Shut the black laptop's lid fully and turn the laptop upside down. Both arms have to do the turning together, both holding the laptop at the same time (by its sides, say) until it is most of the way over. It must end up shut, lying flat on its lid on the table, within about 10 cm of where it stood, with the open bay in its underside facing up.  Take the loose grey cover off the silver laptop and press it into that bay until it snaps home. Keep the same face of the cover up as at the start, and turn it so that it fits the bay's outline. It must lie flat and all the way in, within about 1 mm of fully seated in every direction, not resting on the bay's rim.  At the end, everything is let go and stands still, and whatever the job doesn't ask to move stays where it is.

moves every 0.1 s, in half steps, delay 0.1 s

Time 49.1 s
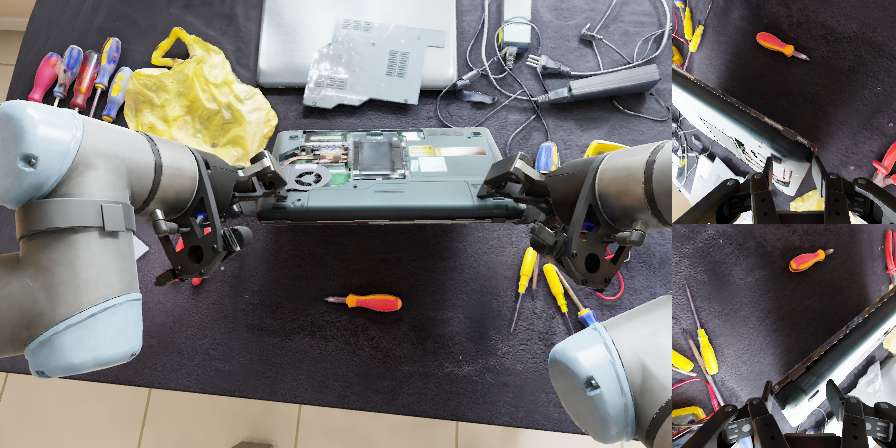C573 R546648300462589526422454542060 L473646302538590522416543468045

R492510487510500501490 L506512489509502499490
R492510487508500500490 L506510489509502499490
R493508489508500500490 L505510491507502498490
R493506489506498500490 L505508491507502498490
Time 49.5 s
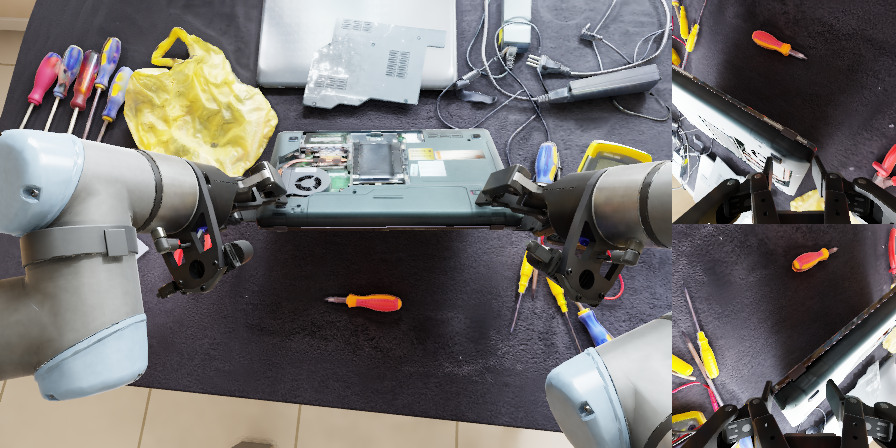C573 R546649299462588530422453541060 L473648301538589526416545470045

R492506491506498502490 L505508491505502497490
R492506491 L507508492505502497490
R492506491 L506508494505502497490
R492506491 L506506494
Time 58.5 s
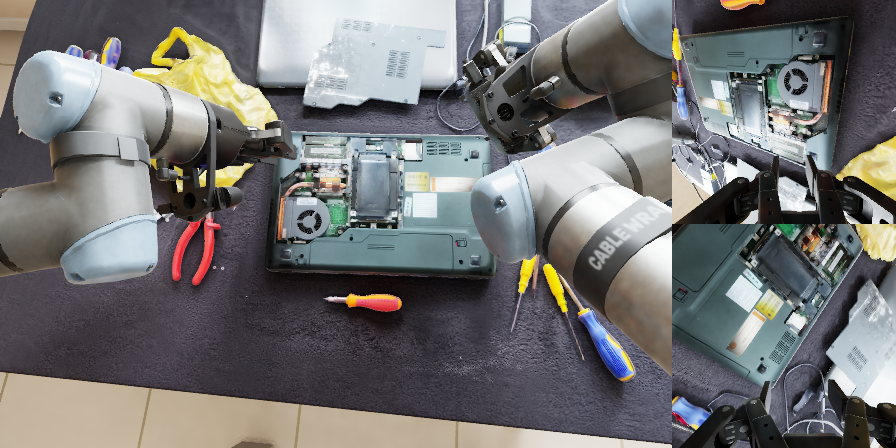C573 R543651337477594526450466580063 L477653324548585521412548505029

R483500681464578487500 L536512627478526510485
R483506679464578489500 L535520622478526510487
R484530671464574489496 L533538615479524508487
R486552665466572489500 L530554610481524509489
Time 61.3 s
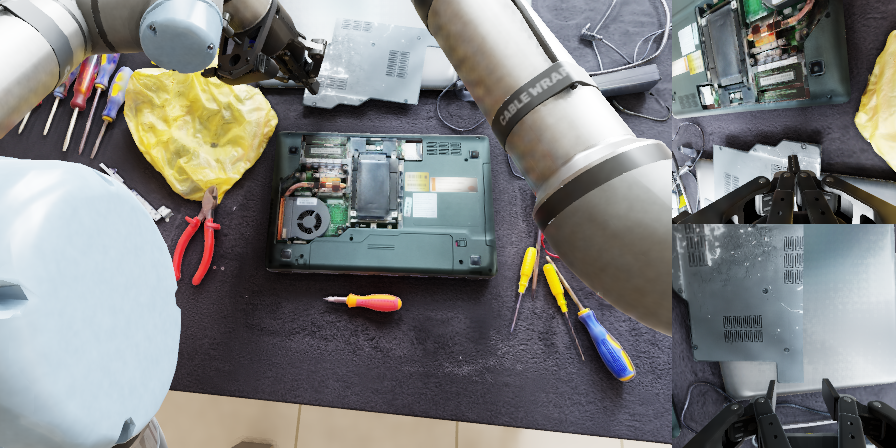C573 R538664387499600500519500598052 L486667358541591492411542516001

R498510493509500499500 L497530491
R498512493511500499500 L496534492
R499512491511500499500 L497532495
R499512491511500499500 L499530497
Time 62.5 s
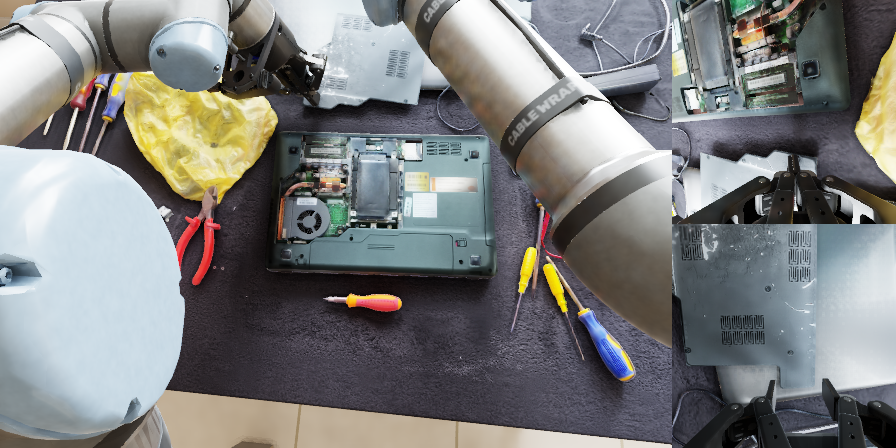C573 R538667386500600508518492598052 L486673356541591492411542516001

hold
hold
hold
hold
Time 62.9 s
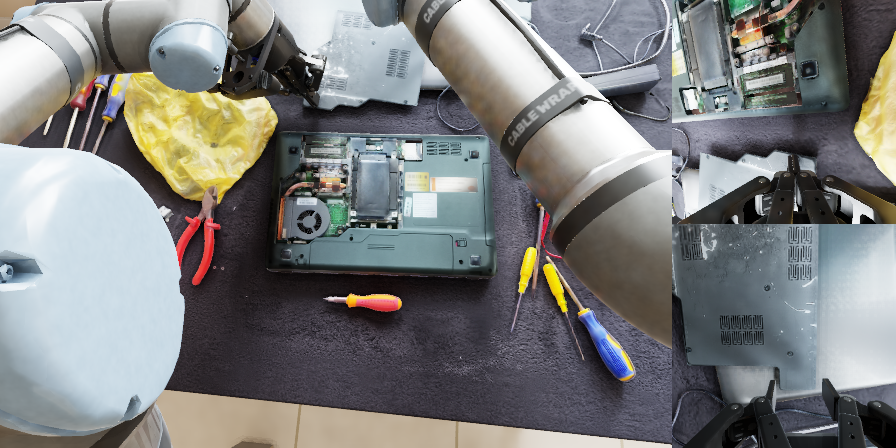C573 R538667386500600508519492598052 L486673356541591492411542516001

hold
hold
L500502500
L500504500
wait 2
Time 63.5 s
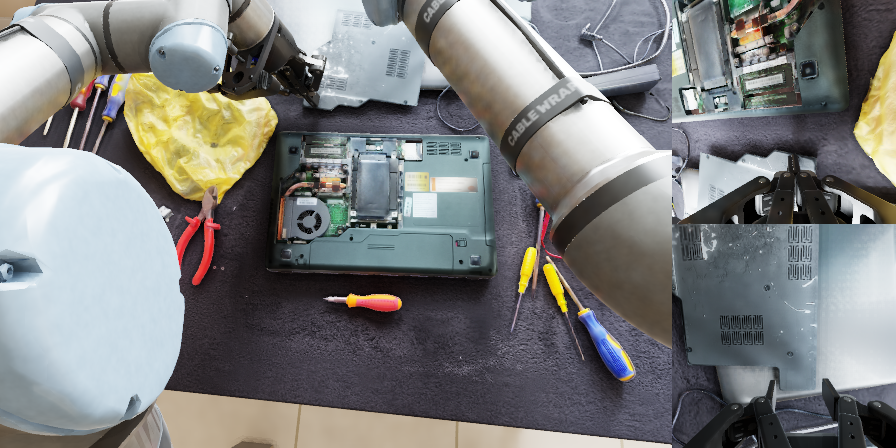C573 R538667386500600508519492598052 L486673356542591492411542516001

hold
hold
hold
hold
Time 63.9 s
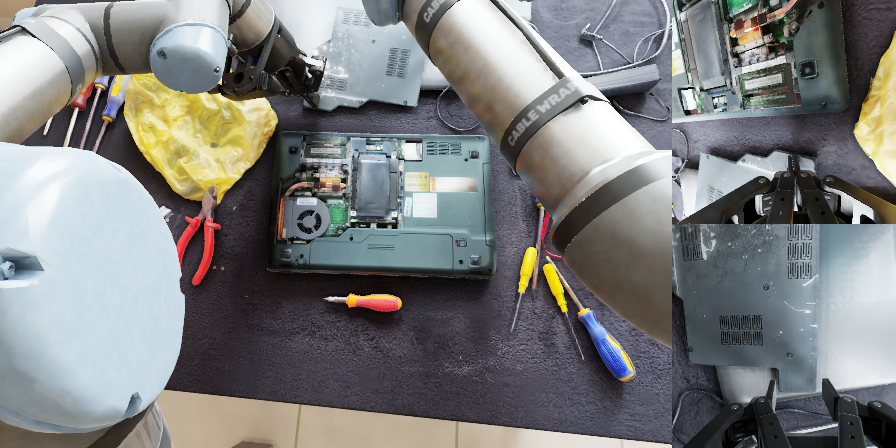C573 R538667386500600508519492598052 L486674356542591492411542516001

hold
R500504500503500499500
R500508500
R501514498506500500500
R501518498509502499500
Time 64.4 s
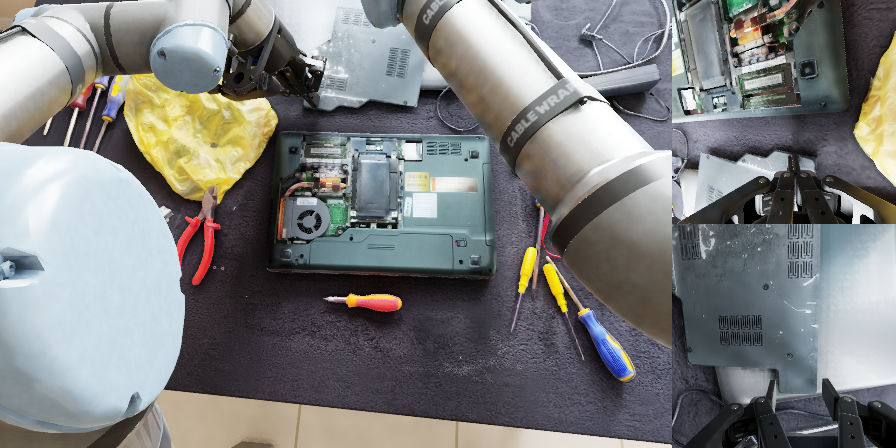C573 R538667386500600508518492598052 L486674356542591492411542516001

R501516498509502499500
R501516498509502499500
R501512498506502500500
R500508500
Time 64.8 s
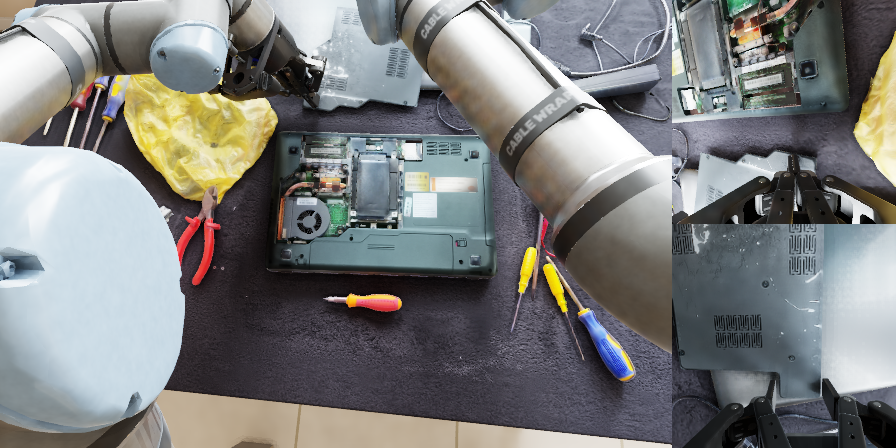C573 R538670386501599512519488597052 L486674356542591492411542516001

R500504500504500501460
R500500500502500501460
R500498500502500501460
hold
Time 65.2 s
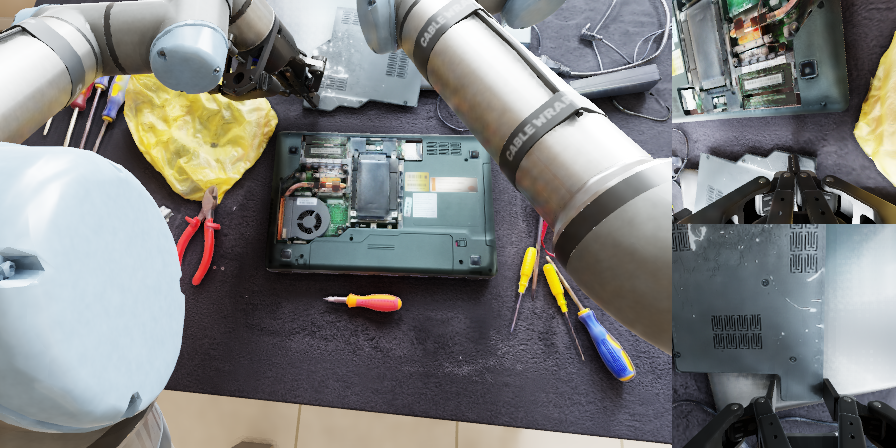C573 R538671386501599513519487597048 L486674356542591492411542516001

R500498500500500500460
R500498500500500500460
R500498500500500500460
hold
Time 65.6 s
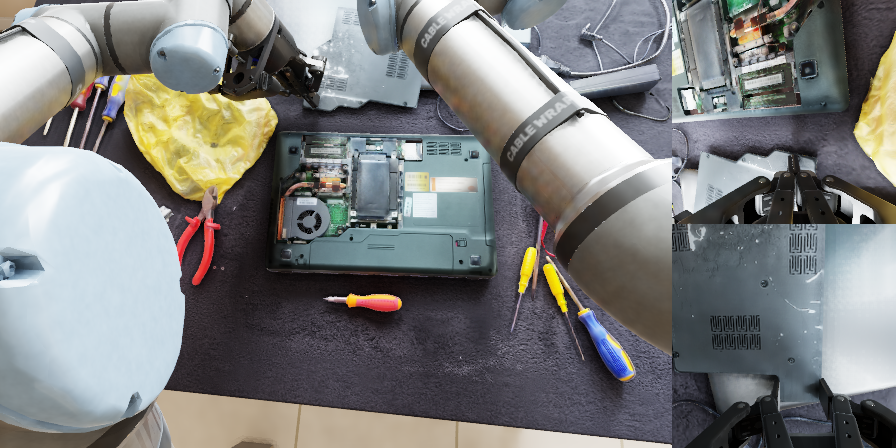C573 R538671385501599514519487597043 L486674356542591492411542516001

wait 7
L500474500
L501450498
R499486496496496501490 L501404496
R497470491492494500490 L504364495
R489456457483490501490 L509358471502498501500
R480446424479486502490 L516364449502496501500
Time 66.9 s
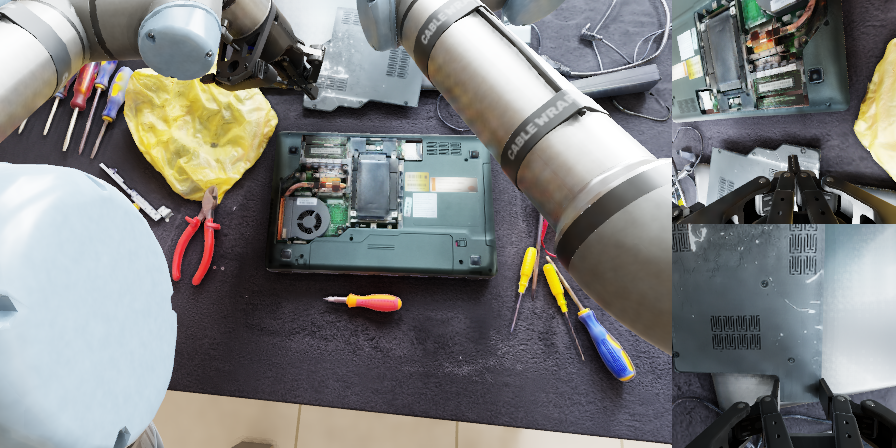C573 R538669385500599512518488598043 L486665355542591491411542516001

R468454370475486500490 L528400406502490501500
R454468326474484502490 L535436368500488500500
R446484292475484500490 L542464341500484500500
R442492272475484500490 L546480328501482498500
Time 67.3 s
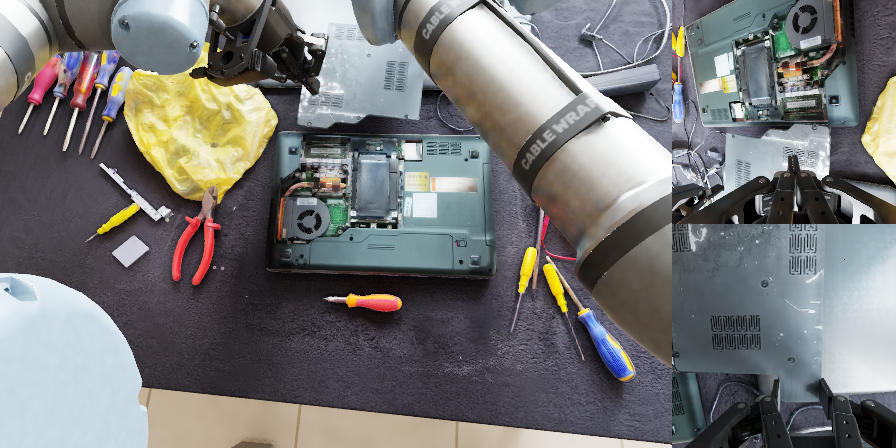C573 R534664372500600503513498599043 L488652346541591493410542513001

R445510281477486501490 L547496326501482498500
R449526295477486501490 L545508330501484498500
R461534339481490500490 L538516359500486500500
R471538378485492502490 L531520388502490501500
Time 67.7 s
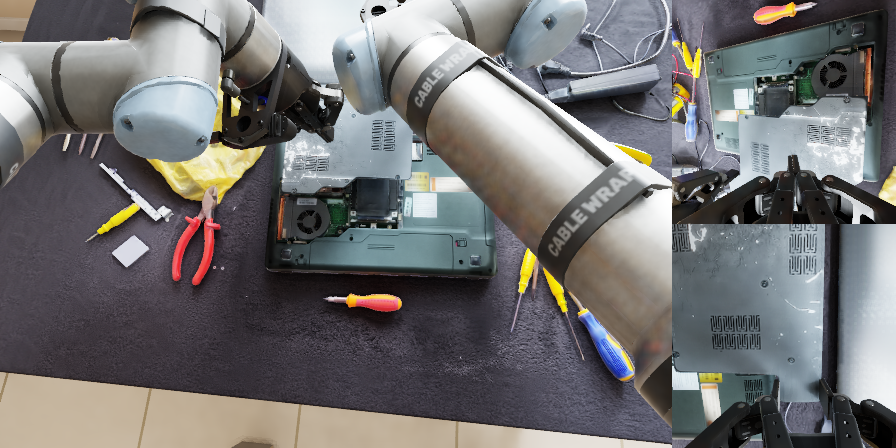C573 R528664346500600492506508600043 L494651326542591496410542507001

R483530421489494501490 L521516427502492501500
R490520453494498500490 L514510456
R495512475 L507504477
R497506489 L506502489
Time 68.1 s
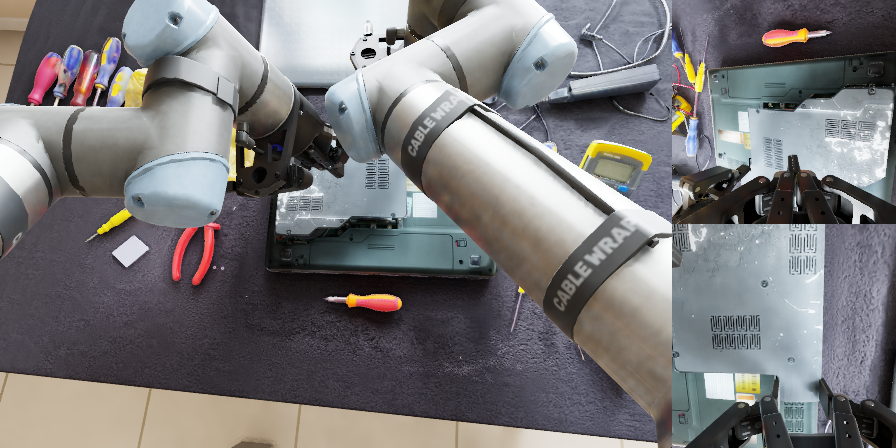C573 R525668335500599487503513599043 L496653315542591498409542504001

R498504493 L504500495
hold
hold
hold
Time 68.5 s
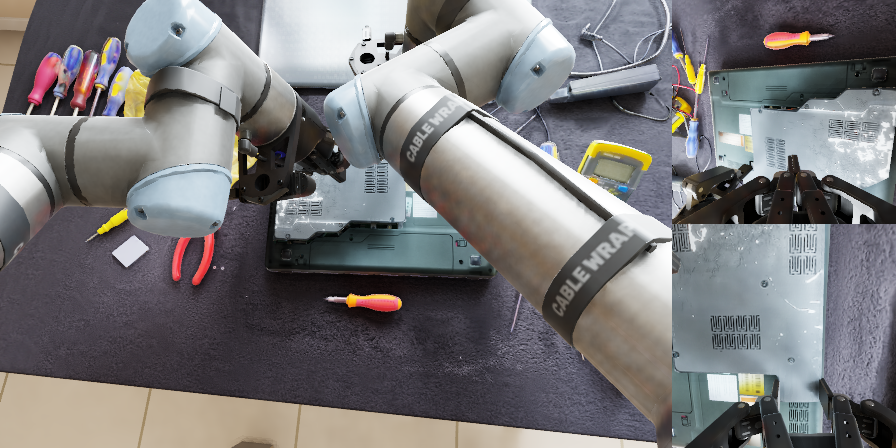C573 R525668333500599487504513599043 L497653314542591499409542503001

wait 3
R499500502 L497504501
R500504500 L497508501
R500508500499502502490 L497516501500502500500
R499512497 L496524501
R499516497 L496530501
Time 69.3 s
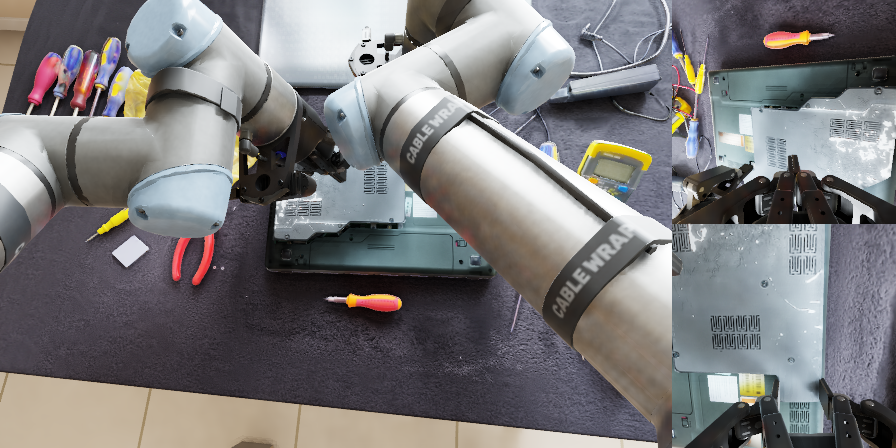C573 R524669333499599487504513599043 L497654314542591499409542504001

R501518498 L496534501498504499500
R501518498 L496534501
R503516499 L496534501
R503514499 L496530499
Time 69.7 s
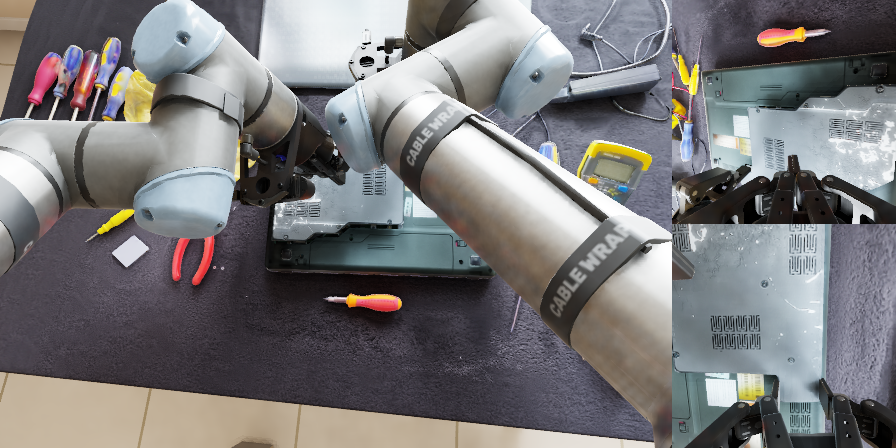C573 R524670333499599487504513599043 L497657314542591498409542505001

R503510499 L496524499
R503508499 L496518499
R503506499 L498512499
R503506499 L499508497
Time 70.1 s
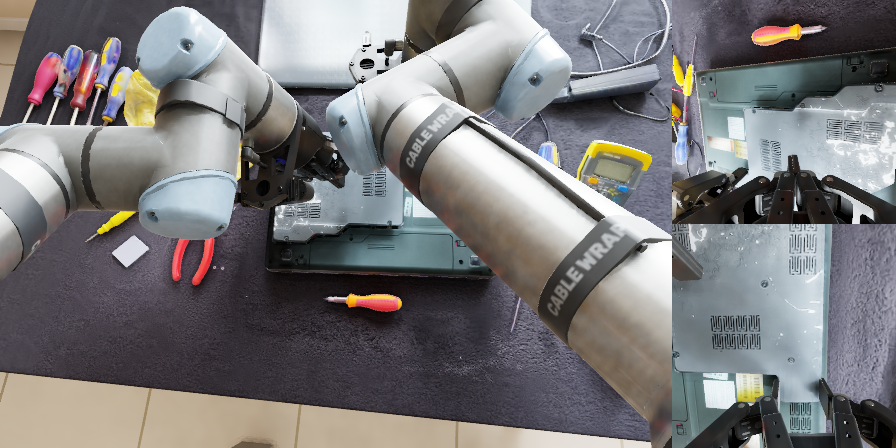C573 R524671333499599487504513599043 L496660314542591498410542505001

R503506499 L499506497
R503506499 L499504497
R503506499
R503504499
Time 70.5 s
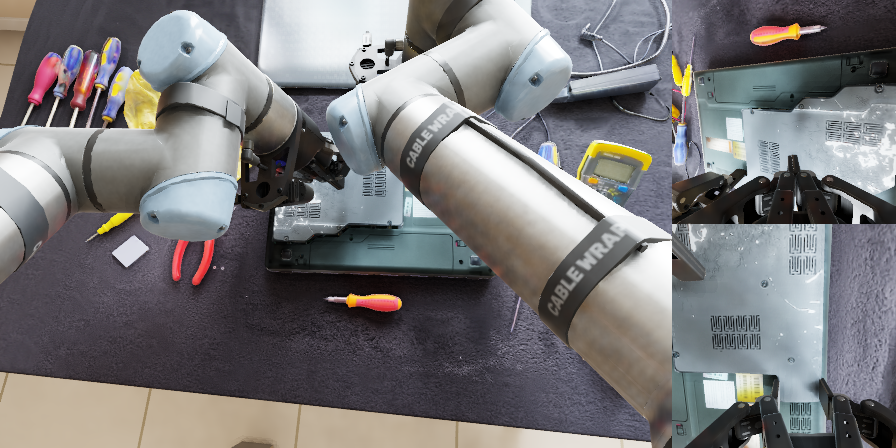C573 R524671333498599487504513599043 L496660314542591497410542505001

R503504499
R503504499
R503504499
R503504499501502498490
R503502499499502496490
hold
R503500499500500494490
R503500499500500494490
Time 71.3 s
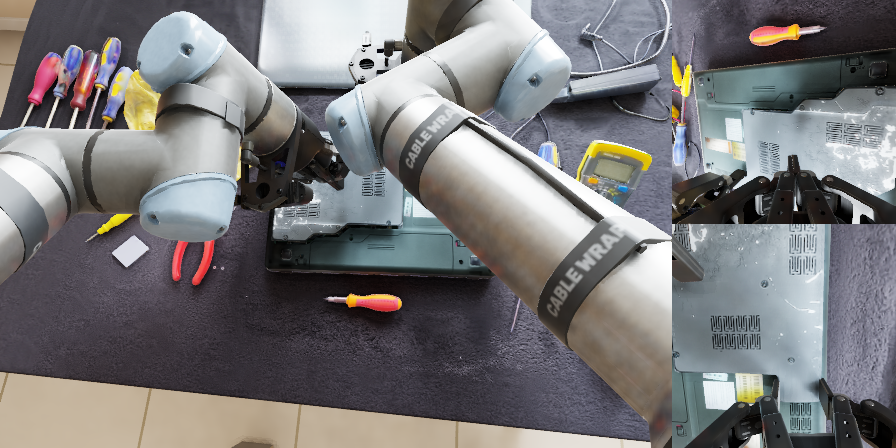C573 R524671333499599487505513599043 L496661314542591497410542505001

hold
hold
hold
hold
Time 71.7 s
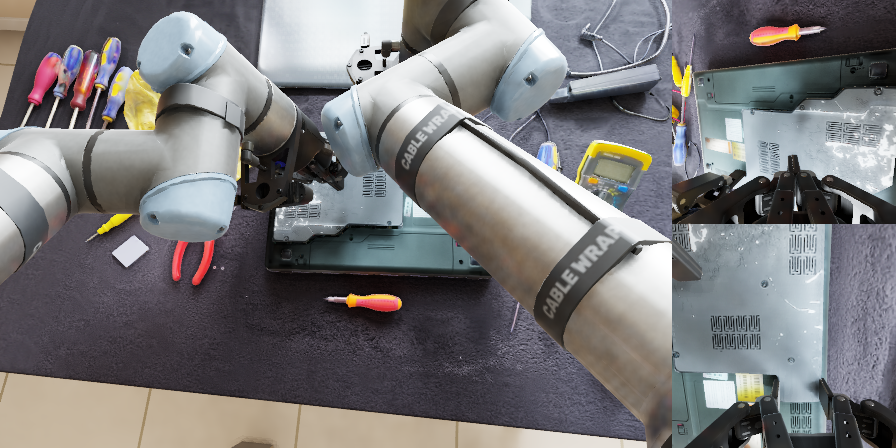C573 R524671333501599487505513599043 L496661314542591497410542505001

hold
hold
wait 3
R500500500500500500514
R500500500500500500506
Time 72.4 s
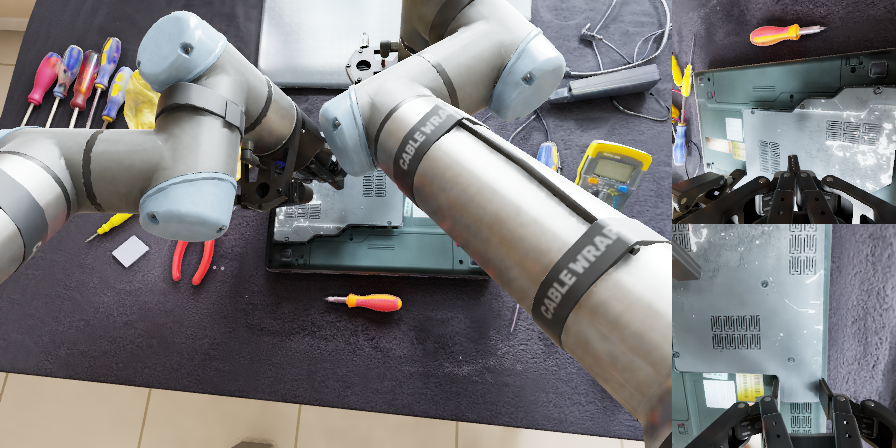C573 R524671333502599487505513599044 L496661314542591497410542505001

R500500500500500500512
R500498500500500500512
R500494500500500500512 L500504500
R500488500 L500508500
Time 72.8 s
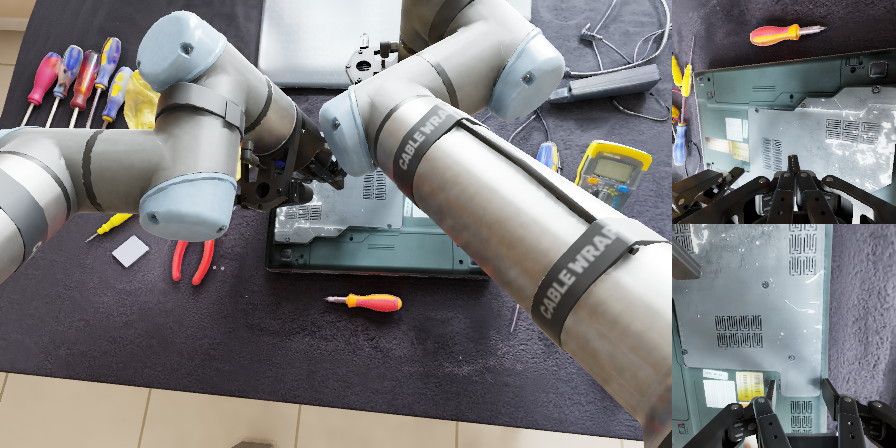C573 R525671333502599487506513599053 L496661314542591497410542505001

R499476502 L502516501
R499466502 L500524500
R499456502 L501532498
R499450502 L501534498
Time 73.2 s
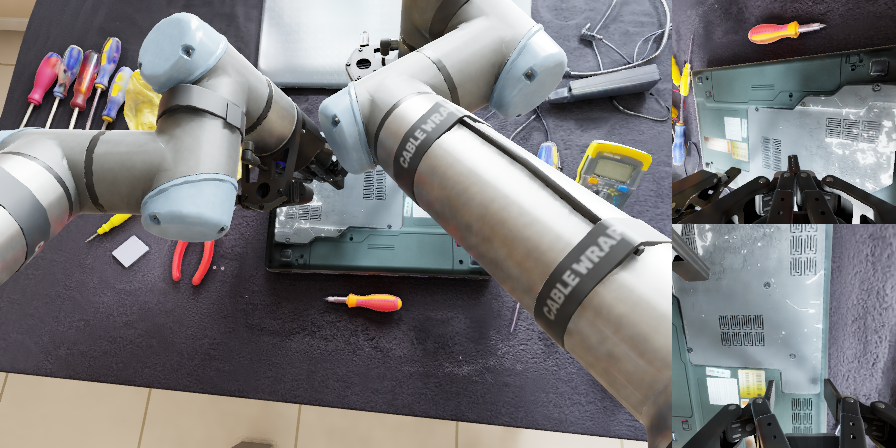C573 R525669333502599487506513599055 L496662315542591498410542505001

R499454502 L501530498
R499458502 L501524498
R499470502 L501518498
R499478502 L501512498
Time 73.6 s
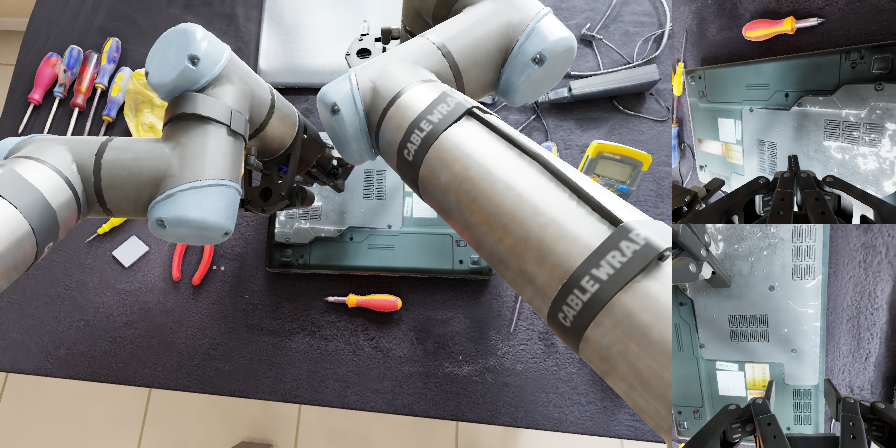C573 R525664333502599487506513599055 L496665315542591498410542505001

R499486502 L501508496
R499490502 L501506496
R499492502 L501506496
R499494502 L501504498
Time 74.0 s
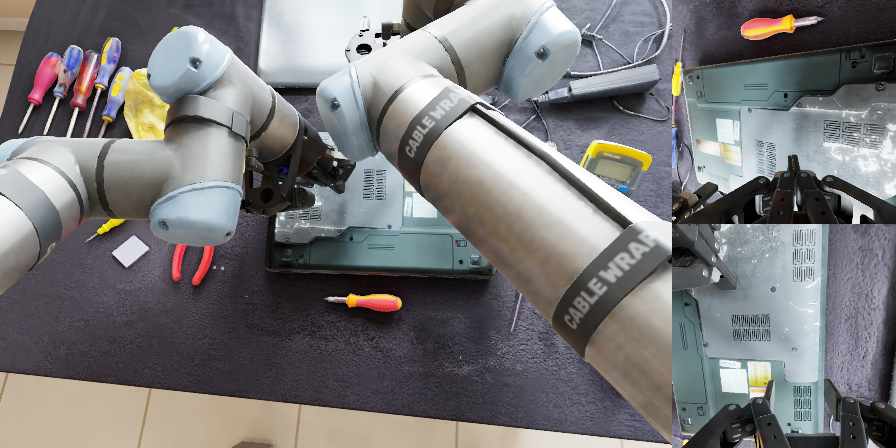C573 R525663333502599487506513599055 L496665315542591498410542505001

R499494502 L499504497
hold
hold
hold
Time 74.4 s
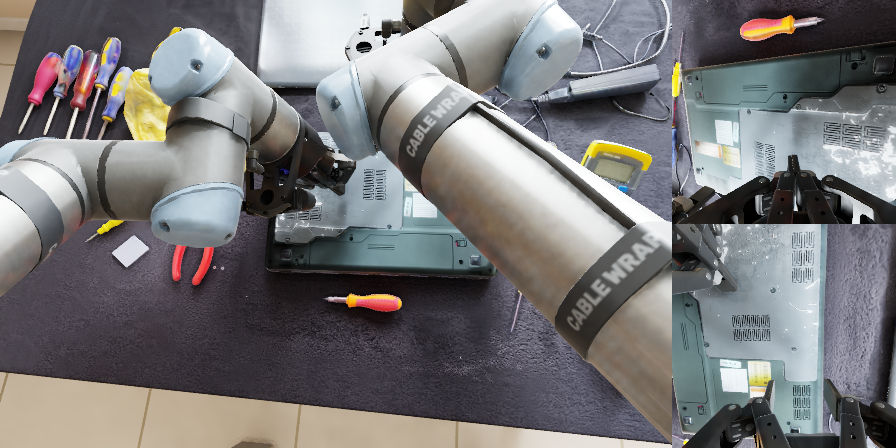C573 R524662333502599487506513599055 L496666314542591497410542505001

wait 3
L499502502
L499506502
L501510503
L502510501
L500512500
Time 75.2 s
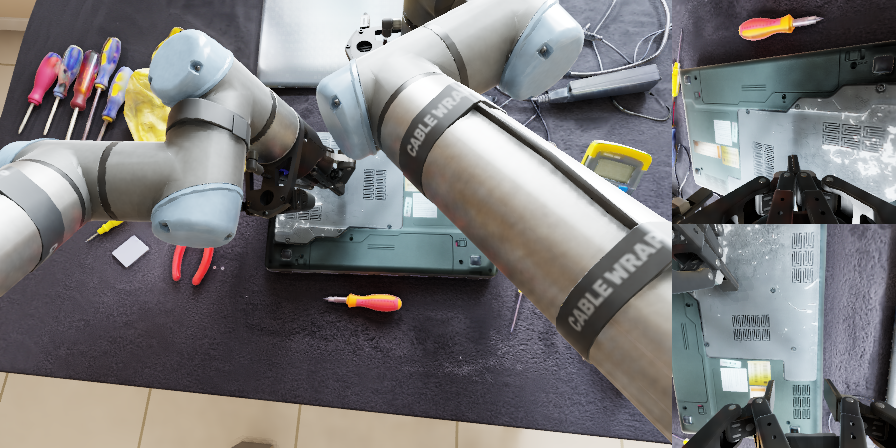C573 R525662333502599487505513599055 L496667314542591497410542505001

L501510498
L501510498
L500510500
L500510500
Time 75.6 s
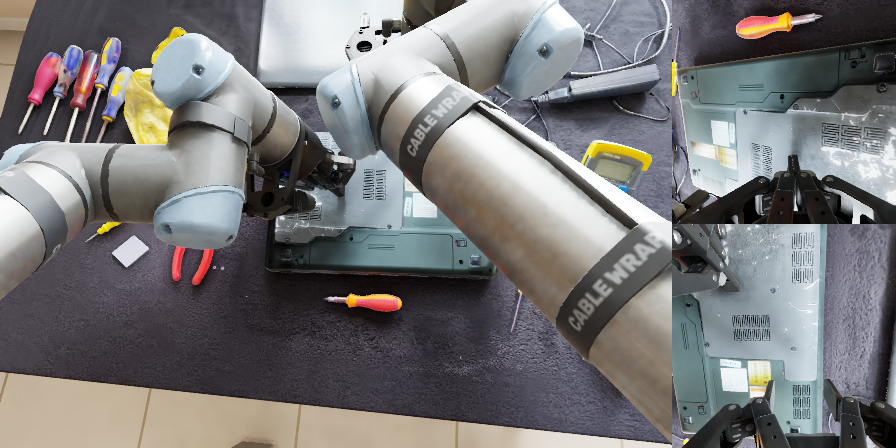C573 R524662333502599487505513599055 L496668314542591497410542505001

L500508500
L500508500
L500508500
L502508501
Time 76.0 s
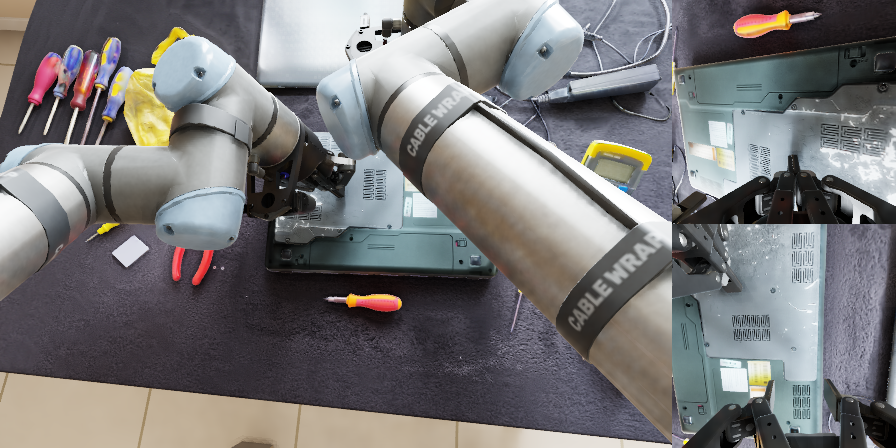C573 R524662333502599487505513599055 L496669314542591497410542505001

L503508499
L503508499
L501508498
L501508498
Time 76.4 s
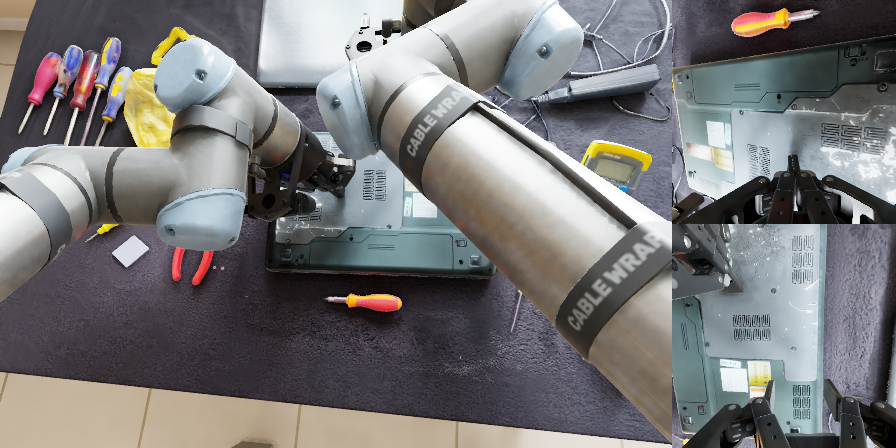C573 R524662333502599487505513599055 L496670314542591497410542505001

L501508498
L501510498
L501508498
L500500500
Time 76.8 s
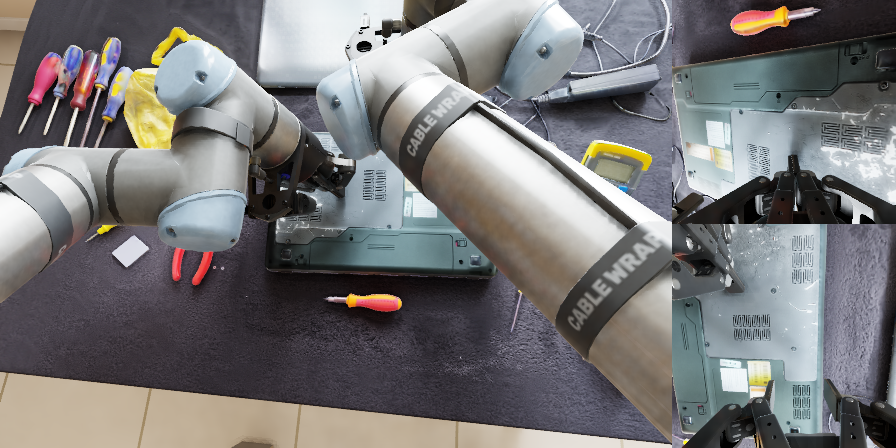C573 R524662333502599487505513599055 L496670315543590498410543505000

hold
hold
hold
hold
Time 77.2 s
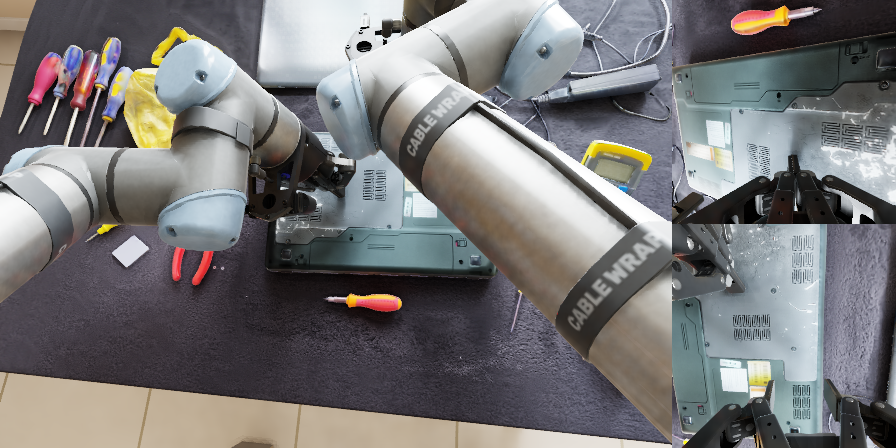C573 R524662333502599487505513599055 L496670315543590498410543505000

hold
R500496494 L496482501
R497490489502500501500 L492462500
R496478480506500502500 L472432502502500501514
R492468472510500503500 L456406505503500499510
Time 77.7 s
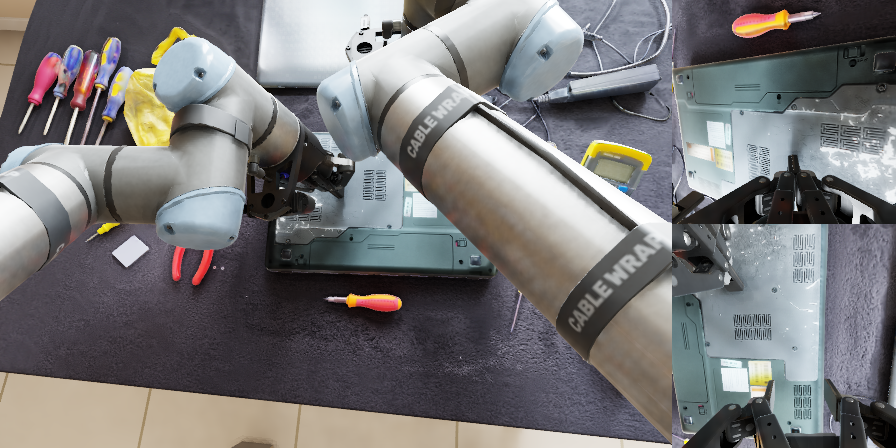C573 R525662332502599487506513599055 L496669314542591497410542505000

R492460466512500502500 L429394507503500499522
R493456462512500502500 L408390507502500501522
R492454460514500502500 L393390508500500500524
R492454460514500502500 L384390508500500500524
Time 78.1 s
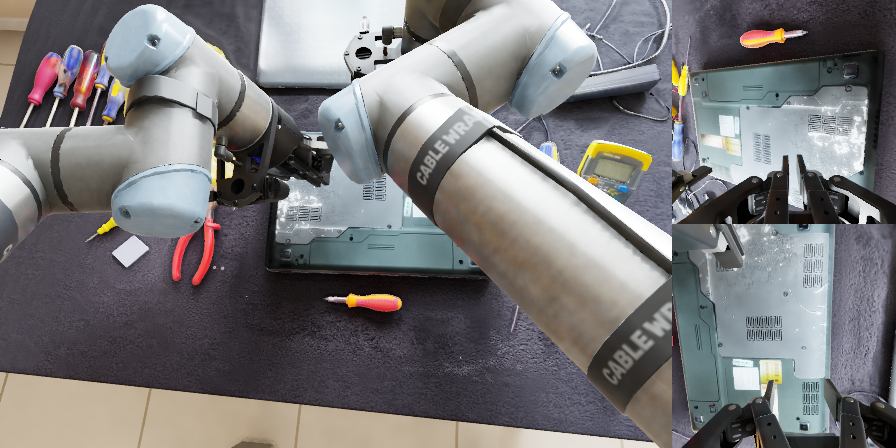C573 R524658329501600491505509599055 L488657315543590498410543505016

R491456462514502502500 L382394507500500500527
R493458462512502502500 L384396508500500500524
R493464468510502501505 L404414505500500500518
R495470475508500500500 L423432505502500501515
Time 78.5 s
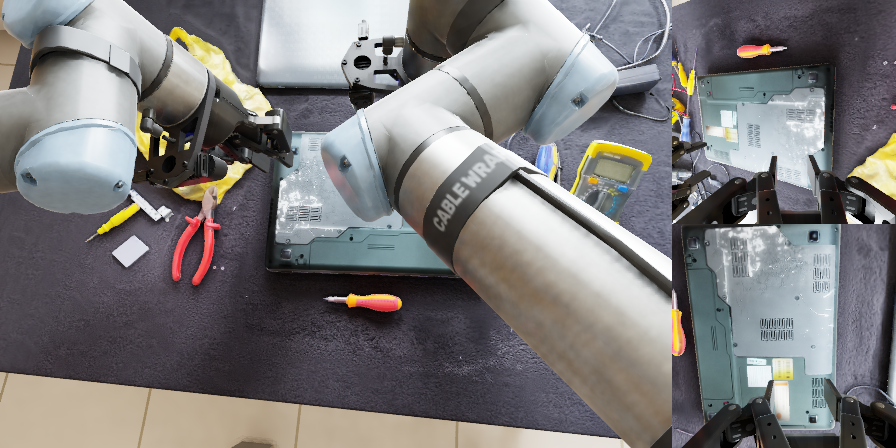C573 R523653324500600497506503600055 L474645316543590497410543505040

R497480482506500500505 L449454503502500501506
R499486489 L470470503
R499492496 L485482502
R499494497 L493490502
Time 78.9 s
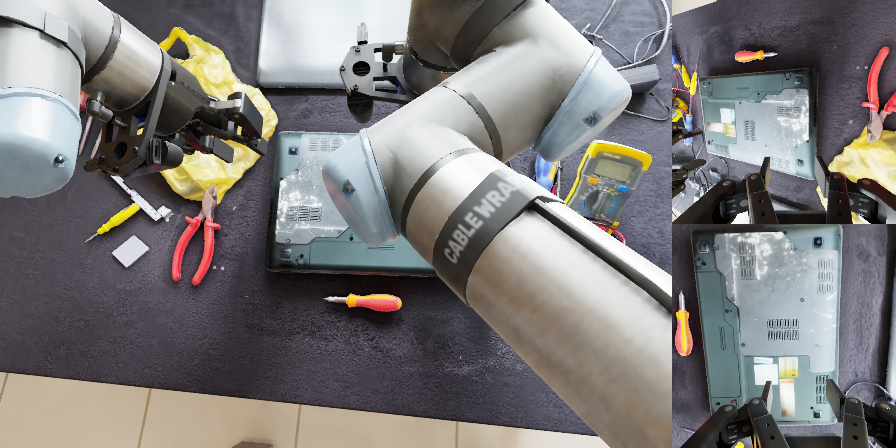C573 R522650322500600499506501600060 L467639316542591498410543505051

L497494501
L497496501
hold
hold
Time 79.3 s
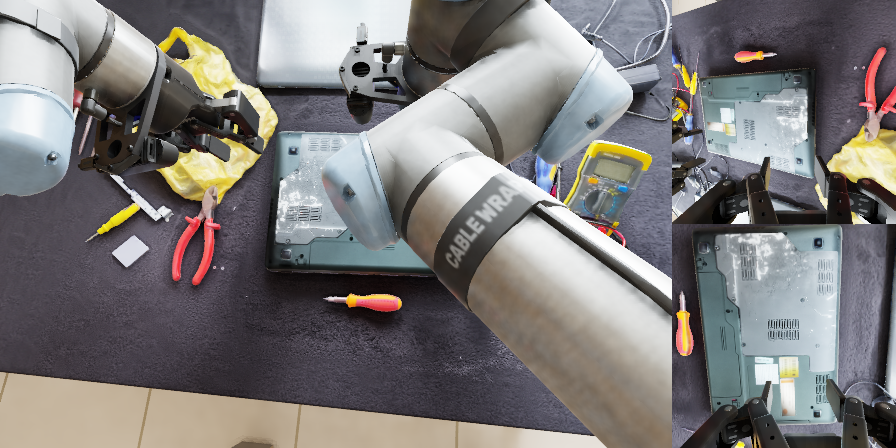C573 R522650321500600500506500600060 L466638316542591498410542505051

hold
hold
hold
hold
